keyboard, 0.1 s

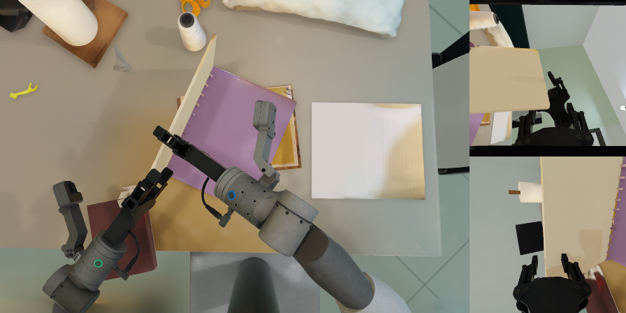R -146 629 93, -76 37 54, 35 93 -15, 45. L -159 618 26, 61 -11 79, -7 -99 -9, 59. Camera 861, -5 99 9, 100 5 0

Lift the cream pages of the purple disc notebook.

R> d2 r2 s2 x1 L> a3 w1
